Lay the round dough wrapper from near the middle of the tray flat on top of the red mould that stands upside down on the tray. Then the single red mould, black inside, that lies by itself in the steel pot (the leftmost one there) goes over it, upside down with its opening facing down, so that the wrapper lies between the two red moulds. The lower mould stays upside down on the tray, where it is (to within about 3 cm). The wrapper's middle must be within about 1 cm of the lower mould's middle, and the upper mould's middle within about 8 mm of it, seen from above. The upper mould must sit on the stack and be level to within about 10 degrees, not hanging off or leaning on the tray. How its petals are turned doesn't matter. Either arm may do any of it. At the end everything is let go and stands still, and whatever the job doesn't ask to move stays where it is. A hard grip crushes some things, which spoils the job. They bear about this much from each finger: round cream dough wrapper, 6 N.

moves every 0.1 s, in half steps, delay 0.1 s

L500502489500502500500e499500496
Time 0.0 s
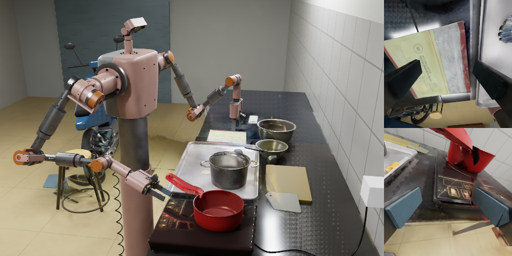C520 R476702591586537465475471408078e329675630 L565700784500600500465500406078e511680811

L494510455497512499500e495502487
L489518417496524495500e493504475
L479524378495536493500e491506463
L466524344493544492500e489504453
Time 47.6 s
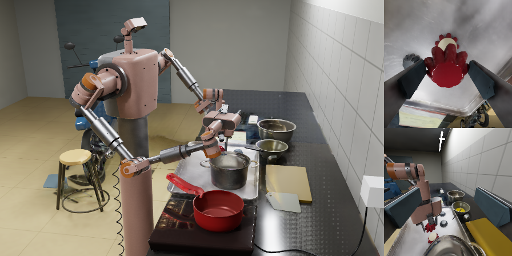C520 R545633661539496592592500461078e445675608 L536701704500600500402500482063e527656780

hold
L502520495e493508498
L503556486e479524495
L501564487e475528494
L499534496e486516497
L498510501
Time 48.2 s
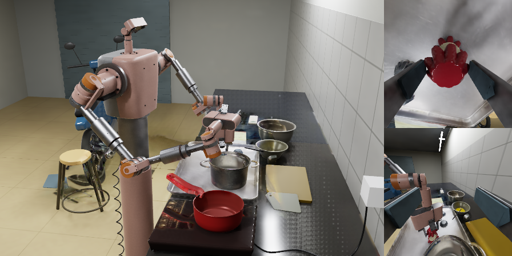C520 R545633661539496592592500461078e445675608 L537711702500600500402500482063e524659779

hold
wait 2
L502504493
L501508487
L501510487
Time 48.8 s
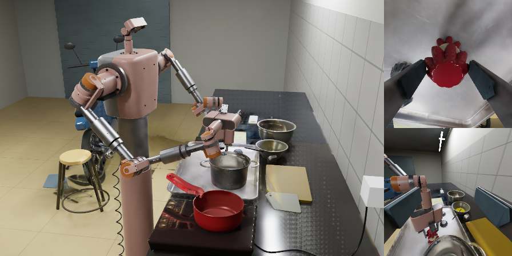C520 R545633661539496592592500461078e445675608 L537711701500600500402500482063e523660779

L502510493
L500512496e484514491
L500514496e482516492
L497514497
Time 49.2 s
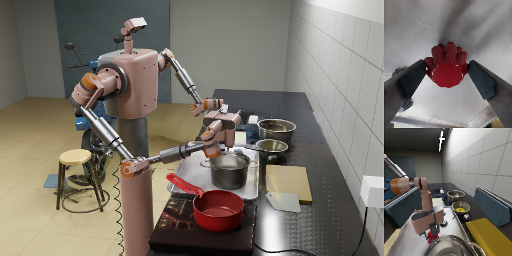C520 R545633661539496592592500461078e445675608 L537714699500600500402500483063e522660777

L499510498
L501510497
L500508500
L500506500
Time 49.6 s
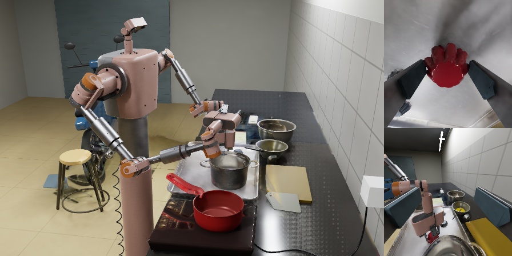C520 R545633661539496592592500461078e445675608 L537715699500600500402500482063e521661777

L500506500
L500508500
L500508500e488510496
L500506500e488510496
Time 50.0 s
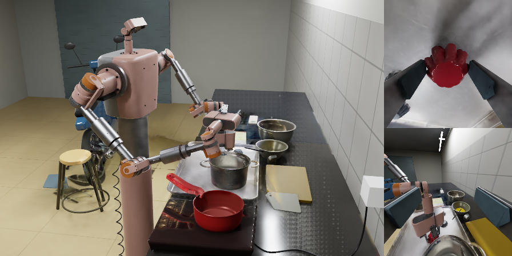C520 R545633661539496592592500461078e445675608 L538717699500600500401500483063e520662777

L498506501
L498506501
L500504500
L500504500
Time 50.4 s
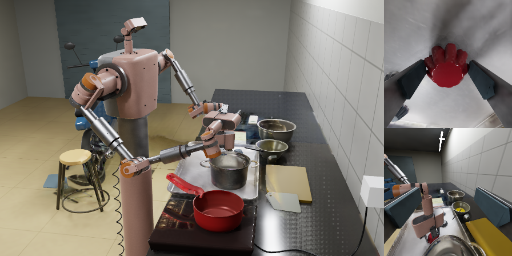C520 R545633661539496592592500461078e445675608 L537718699500600500402500483063e519663776

L500506500
L500506500
L501506502
L500506500
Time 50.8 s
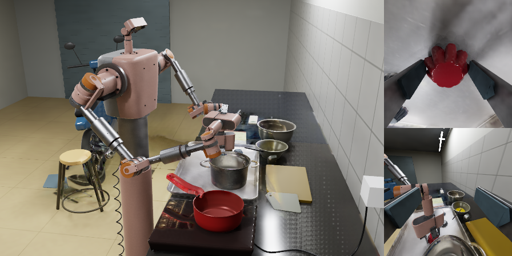C520 R545633661539496592592500461078e445675608 L537718699500600499402500482063e519663776

L500506500
hold
hold
hold
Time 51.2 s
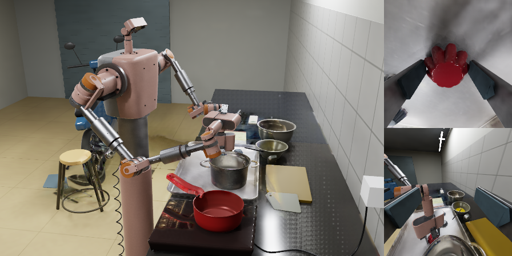C520 R545633661539496592592500461078e445675608 L537719699500600499402500482063e519664776

hold
hold
L500502500
L500504500
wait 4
L500502500500500500514
L500502500500500500510
